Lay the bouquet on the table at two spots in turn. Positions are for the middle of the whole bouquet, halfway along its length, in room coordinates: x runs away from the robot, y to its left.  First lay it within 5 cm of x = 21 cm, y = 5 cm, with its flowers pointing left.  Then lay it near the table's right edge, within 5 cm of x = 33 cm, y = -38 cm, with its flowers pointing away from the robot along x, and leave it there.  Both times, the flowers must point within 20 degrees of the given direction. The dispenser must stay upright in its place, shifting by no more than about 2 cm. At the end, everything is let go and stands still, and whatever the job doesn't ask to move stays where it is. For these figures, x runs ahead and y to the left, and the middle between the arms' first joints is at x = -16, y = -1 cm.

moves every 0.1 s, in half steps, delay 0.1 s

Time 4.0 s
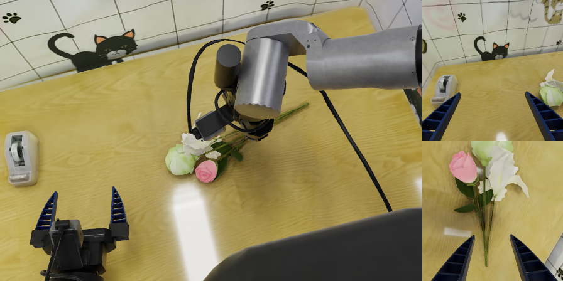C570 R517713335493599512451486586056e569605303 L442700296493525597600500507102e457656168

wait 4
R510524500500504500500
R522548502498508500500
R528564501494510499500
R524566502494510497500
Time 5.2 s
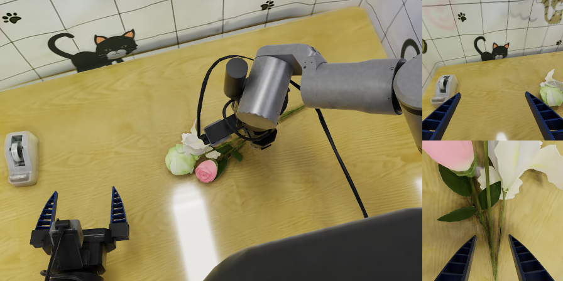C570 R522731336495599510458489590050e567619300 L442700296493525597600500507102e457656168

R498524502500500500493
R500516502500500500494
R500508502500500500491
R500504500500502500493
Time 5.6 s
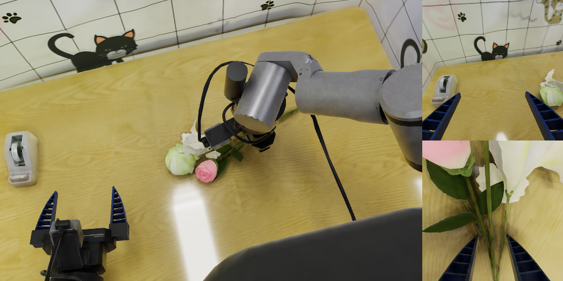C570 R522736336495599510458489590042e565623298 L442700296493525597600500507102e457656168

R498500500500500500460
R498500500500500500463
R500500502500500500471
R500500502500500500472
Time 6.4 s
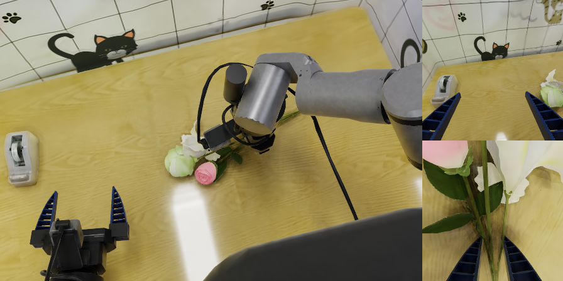C570 R521734335495599509458489590029e566621299 L442700296493525597600500507102e457656168

R501432506
R499432506
R499436506
R499462506
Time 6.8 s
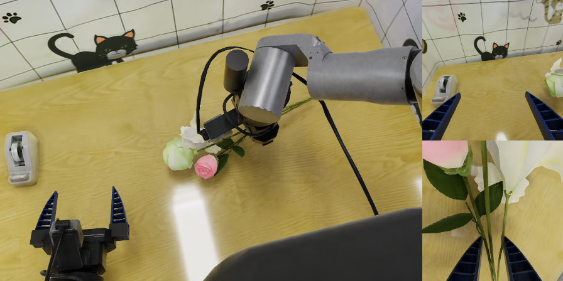C570 R522722336496599510458489590029e570613301 L442700296493525597600500507102e457656168

R499486506
hold
hold
R488498490500504500490 L490488490
R475498479 L477478481
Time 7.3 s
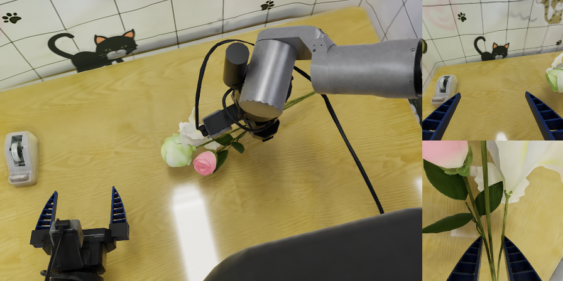C570 R521719336495599510459489591029e570611302 L442699296493525597600499507102e456655168

R454498463500506500490 L465466471
R444500453500510500490 L456458463
R429504442500512500490 L454454461
R426506437500516500490 L454454461
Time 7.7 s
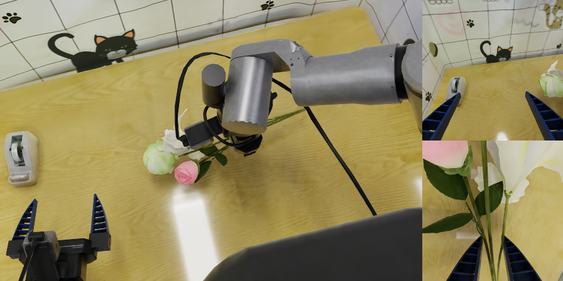C570 R512719328496599510467489594029e564612301 L435692290493525597600499507102e449649162

R421510432500518500490 L456456463
R423512435500518500490e439534480 L458460464
R431520444500514500490e444540475 L467466471
R439530446498514502490 L472472476
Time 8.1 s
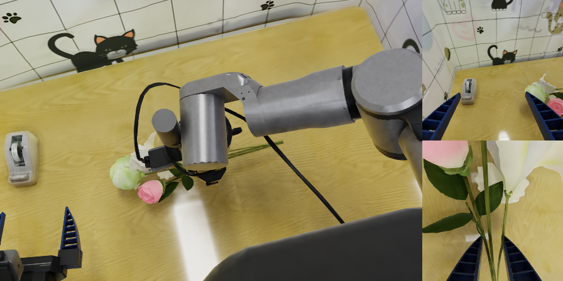C570 R497721315498599511480489597029e552616299 L426683283493525597600499507102e444641155

R458540462500512500490 L486486487
R470546474500510500490 L495496495
R486546487500506500490
R493542493
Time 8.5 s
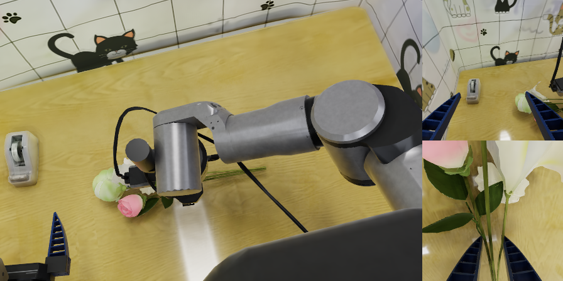C570 R488729308498599511489489599029e543623293 L424681281493525597600500507102e443638153

R500534498
R500524498
R500512500
R500504500
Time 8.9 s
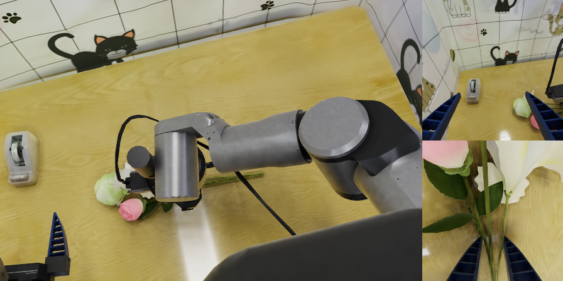C570 R488735307498599511489489599029e541627290 L424681281493525597600500508102e443638153

hold
hold
R500500502500500500514
R500500502500500500509
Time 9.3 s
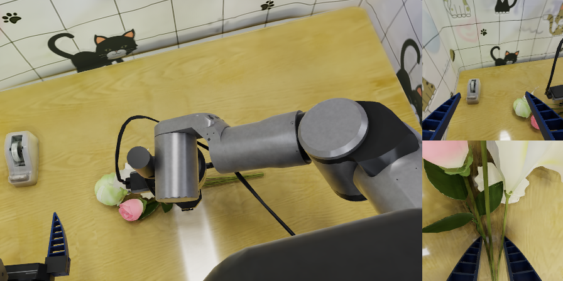C570 R488735307498599511489489599030e541627290 L424681281493525597600500507102e443638153

R500488500500500500512
R501476496500500500505
R504458499500496510515
R506446499500492520512
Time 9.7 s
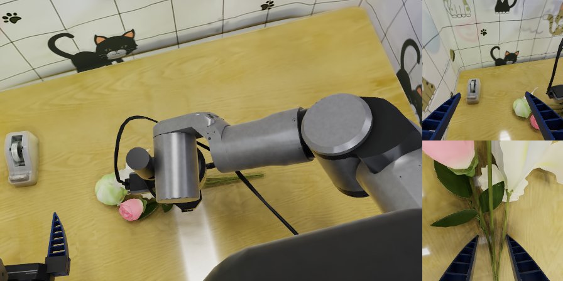C570 R488733306497599510489489599045e544625292 L424681281493525597600500507102e443638153

R514444501501490527507
R515446497501488529500
R519454497498492522500e588484516
R519460495499494516500e574490508
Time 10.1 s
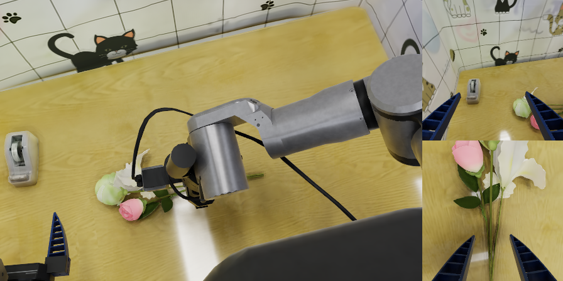C570 R490722306478597510484486598055e560619299 L424681281493525597600500507102e443638153

R511478498500498510500
R502492498
hold
hold
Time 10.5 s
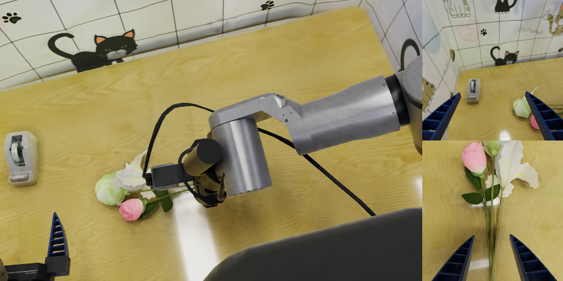C570 R492718305472596509483485597055e568618300 L424681281493525597600500507102e443638153

hold
R497518506
R493538507498502500500
R489552504
R487554502
R489550502500502500495
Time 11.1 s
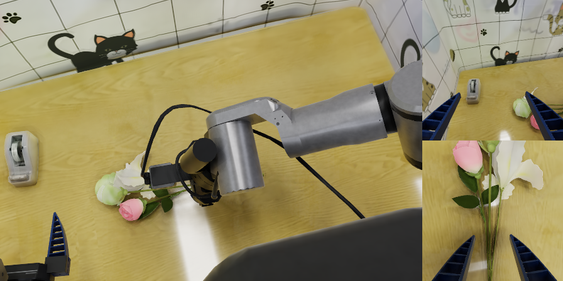C570 R490725307472596509484486598055e565622298 L424681281493525597600500507102e443638153

R489544502500502498495
R492534501500500498495
R492528501
R496522499498500500493
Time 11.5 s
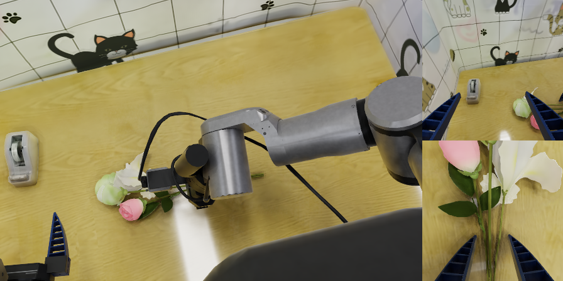C570 R488733307472596510484486598049e561627296 L424681281493525597600500507102e443638153

R496516499498500500494
R498508500500500500490
R498504498500500500493
R498502498500500500461
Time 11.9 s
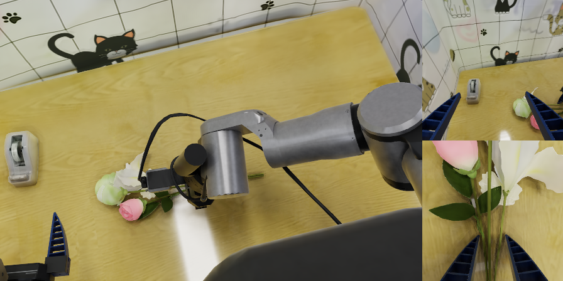C570 R487736308472596509484486598038e559629295 L424681281493525597600500507102e443638153

R498502498500500500463
R500502498500500500470
R500500498500500500471
R500500498500500500471
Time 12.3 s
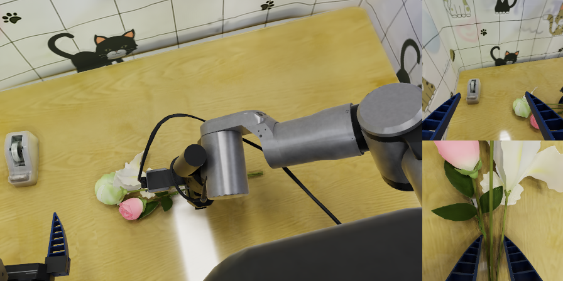C570 R487736308472596509484486598030e559629295 L424681281493525597600500507102e443638153

R500482498
R500464500
R499442506
R499430508
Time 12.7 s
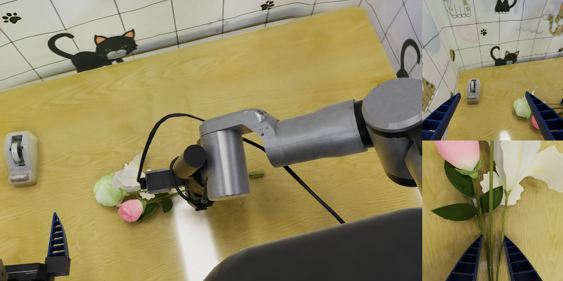C570 R487732306473596509484487598030e561627296 L424681281493525597600500507102e443638153

R497432506
R497436506e518476512
R497462504e513490505
R495486503
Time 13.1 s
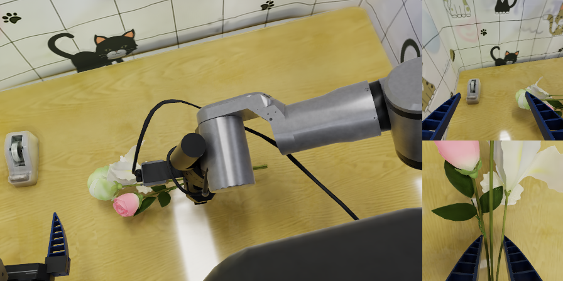C570 R487719307473596509484486598030e564621299 L424681281493525597600500507102e443638153

hold
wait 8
R516498511500504500490
R535498521500510500490
R557500533500522500490
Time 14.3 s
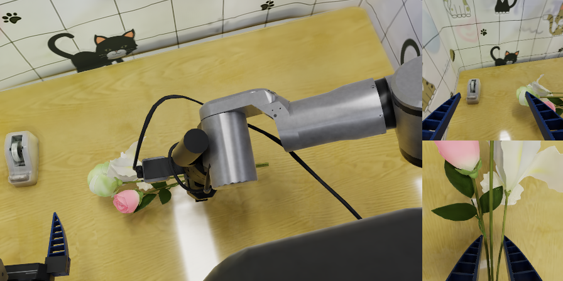C570 R489718309473596510486486598030e566620299 L424681281493525597600500507102e443638153

R568500539500528500490
R579502543500534500490
R583502546500538500490
R581504544500540500490
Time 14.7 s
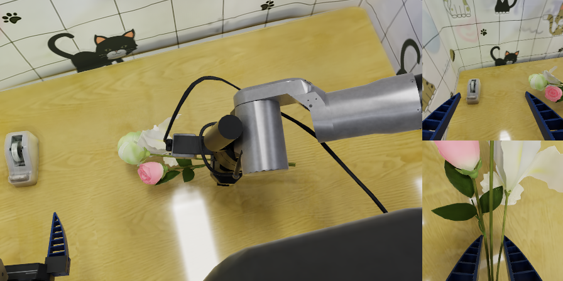C570 R504718317476596516509486599030e577619299 L424681281493525597600500507102e443638153

R576502542500540500490e554506486
R574504538498540500490e548508484
R572506538500542500490
R570506539500540500490
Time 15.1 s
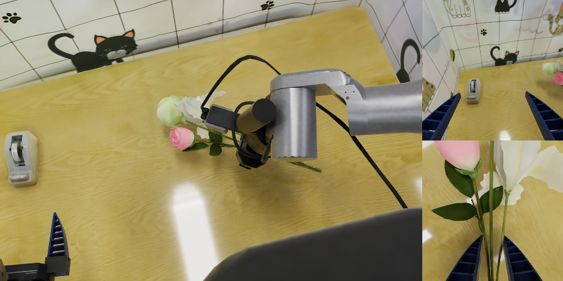C570 R519719326481596522538486591030e588619297 L424681281493525597600500507102e443638153

R568506537500540500490
R570506539500542500490
R570506539500540500490
R572506540500540500490
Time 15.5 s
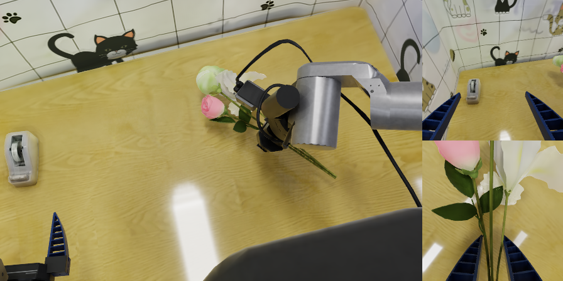C570 R534720334488596527563486576030e594619294 L424681281493525597600500507102e443638153

R572506540500542500490
R574508540500542500490
R576508541500540498490
R579508543500540498490e512512488
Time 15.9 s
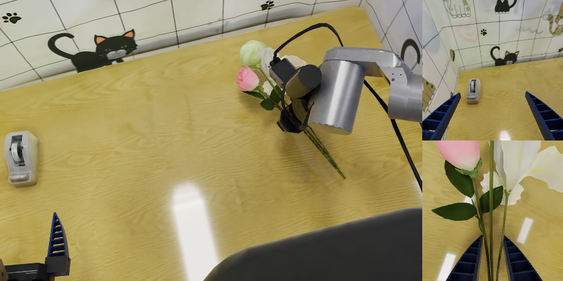C570 R548721342497596529583486554030e598618293 L424681281493525597600500507102e443638153

R581506546500542500490e510514490
R583512544498540502490
R583516546500536500490
R564532536500528498490
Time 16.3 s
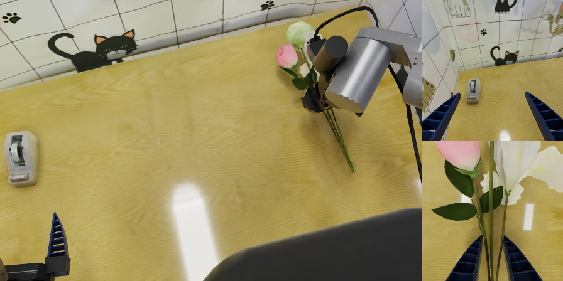C570 R565722352505596528595486528030e599621291 L424681281493525597600500507102e443638153

R541548522500520500490
R521550510500510502490
R511548504
R502538500
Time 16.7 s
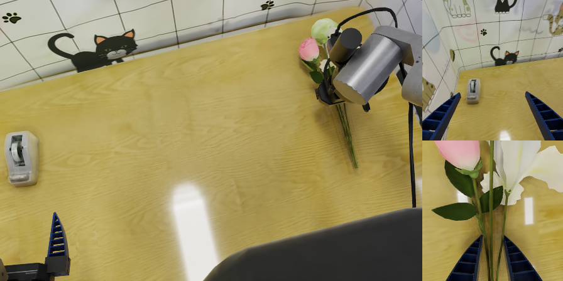C570 R574731357509596528598486517030e596625291 L424681281493525597600500507102e443638153

R498528498
R498514498
R498506498
R498504500
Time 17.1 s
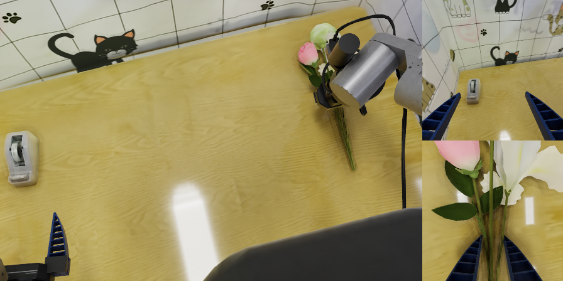C570 R574735357509596528598486516030e593628291 L424681281493525597600500507102e443638153

R498504500
R496502497
R496502497
hold
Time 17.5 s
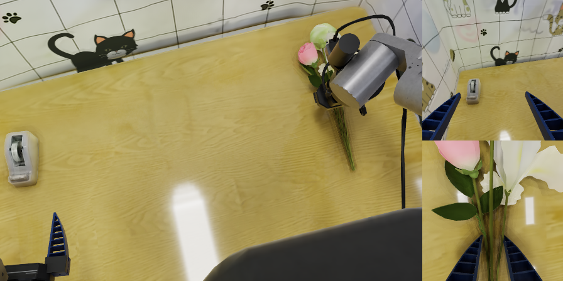C570 R574735357509596528598486516030e593628291 L424681281493525597600500507102e443638153

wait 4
R500500500500500500514
R500498500500500500509
R497478493500500500513
R496458487500500500506
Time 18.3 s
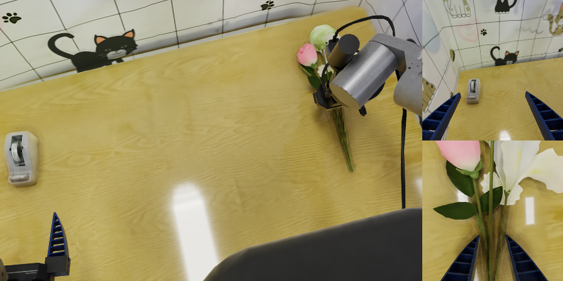C570 R573735356509596528598487516040e594627290 L424681281493525597600500507102e443638153

R498428477500500498525
R495408471500500498522
R492402466502498500535
R495402462502498500525
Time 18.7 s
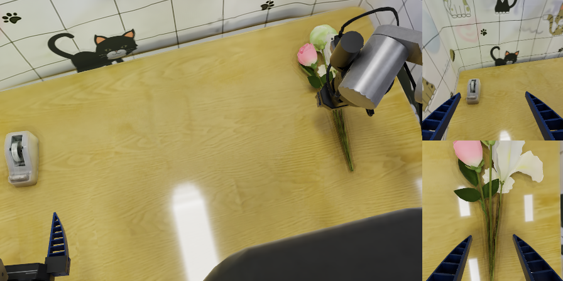C570 R573721350510596527598486515071e603619289 L424681281493525597600500507102e443638153

R498416465502498500525
R496428469502498500514e536464482
R499460482500498500507e521486488
R499486496
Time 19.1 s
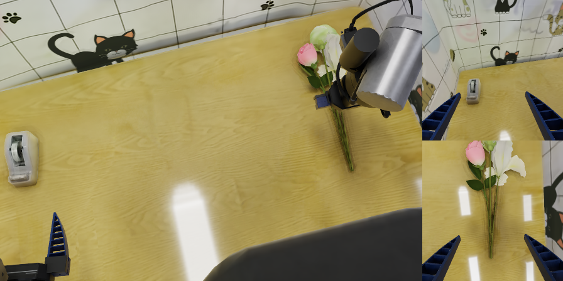C570 R572705343509596528598486516101e611610287 L424681281493525597600500507102e443638153

R504498499
hold
R504498501
R504498501
hold
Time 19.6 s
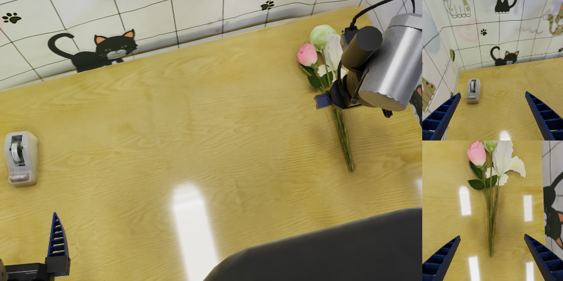C570 R572704342509596528598486516102e612609286 L424681281493525597600500507102e443638153

hold
hold
hold
hold
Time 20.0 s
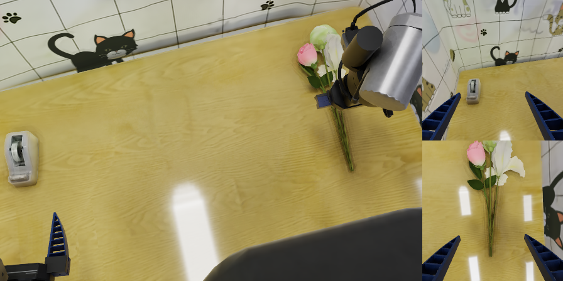C570 R572704343509596528598486516102e612609286 L424681281493525597600500507102e443638153

hold
hold
hold
hold
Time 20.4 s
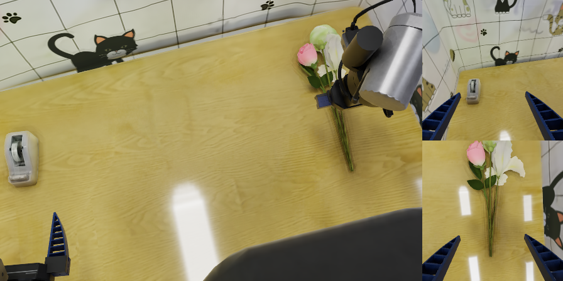C570 R572704343509596528598486516102e612609286 L424681281493525597600500507102e443638153

hold
hold
hold
hold
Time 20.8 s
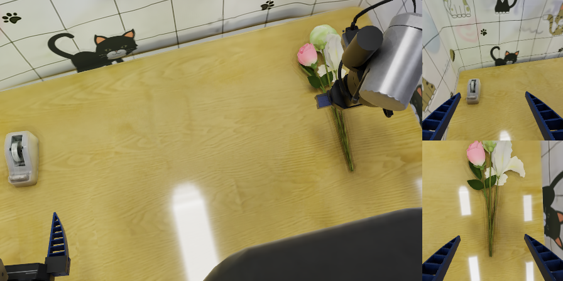C570 R572704343509596528598486516102e612609286 L424681281493525597600500507102e443638153

done
